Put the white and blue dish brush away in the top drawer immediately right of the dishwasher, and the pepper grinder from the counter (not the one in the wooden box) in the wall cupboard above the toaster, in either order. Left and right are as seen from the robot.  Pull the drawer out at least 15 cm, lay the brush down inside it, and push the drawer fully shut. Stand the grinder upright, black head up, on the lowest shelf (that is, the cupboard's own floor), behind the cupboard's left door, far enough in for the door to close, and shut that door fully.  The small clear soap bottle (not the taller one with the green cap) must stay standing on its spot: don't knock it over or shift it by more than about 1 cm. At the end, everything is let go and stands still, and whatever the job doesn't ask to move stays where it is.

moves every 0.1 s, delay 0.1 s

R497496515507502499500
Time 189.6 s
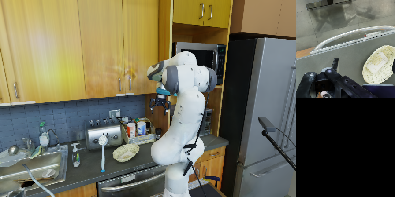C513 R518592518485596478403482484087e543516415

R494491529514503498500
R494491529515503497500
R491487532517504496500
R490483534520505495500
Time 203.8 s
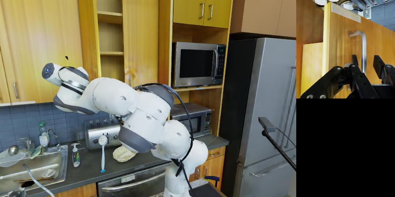C513 R415545494517542589402500519033e501541370

R499504457
R498502461
R502510463
R507519467
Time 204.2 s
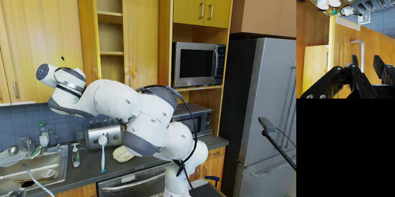C513 R414546485517543589402501518033e504542366

R511528468
R511525476
R516530481
R520535485
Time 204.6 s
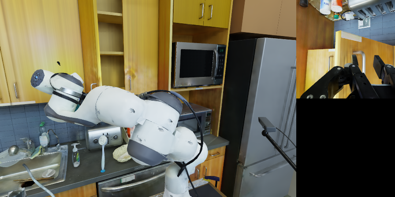C513 R415552476517543589402502518033e508546361

R524540486
R520532490
R523529498502501503500
R527527507501503503500
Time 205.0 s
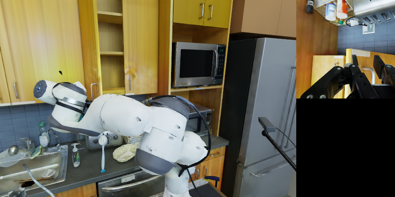C513 R421562471519543588402502520033e513548357

R532529514501504503500
R525523513501502503500
R526524514501502503500
R528524515501502503500
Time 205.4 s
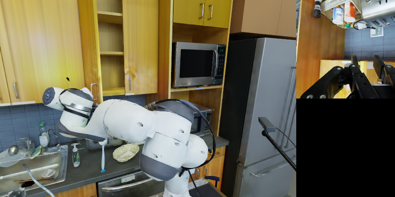C513 R429569475524544587403502525033e515550354

R532527517501502503500
R526522513501501503500
R527523514501501503500
R528524515501502503500
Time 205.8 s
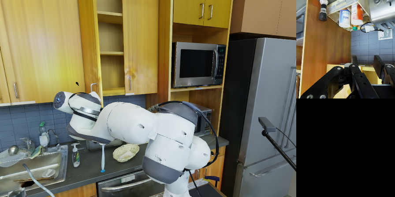C513 R438575480527545585404502530033e517551353

R531528517501502502500
R525523514
R525524515501501502500
R526525517501501502500
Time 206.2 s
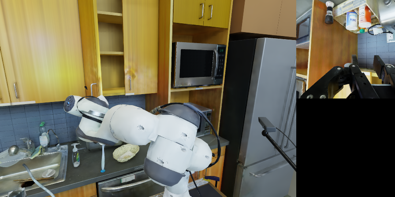C513 R447581485531546584406501534033e518552352

R528528520500502502500
R522524516
R521524519501501502500
R521525522501502502500
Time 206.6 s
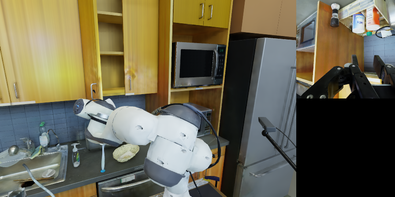C513 R456588491533547582407501537033e518553352

R524528527501503502500
R518523522
R517525524500502501508
R516527526500502501508
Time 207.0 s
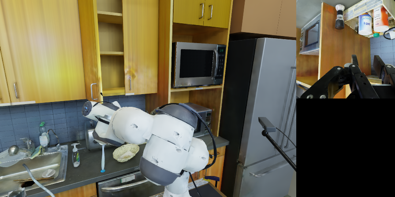C513 R464593498536547580409500541033e515553353

R517531529500502501507
R511529524
R510532525499501501505
R509533527498501501505
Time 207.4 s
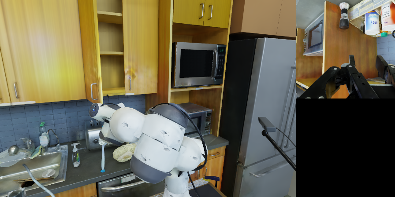C513 R471597506540546579411499545041e509553355

R510537531497502501500
R505534525497501501500
R505536527496501502505
R504538528495500502505
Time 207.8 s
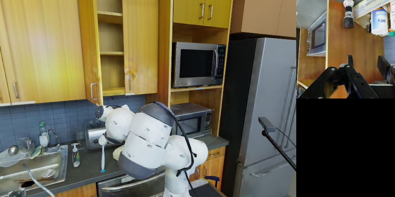C513 R478602515544545578413499550046e500553359

R505540531495501502500
R502537524495500502500
R501537526495500502505
R500536527496500503505
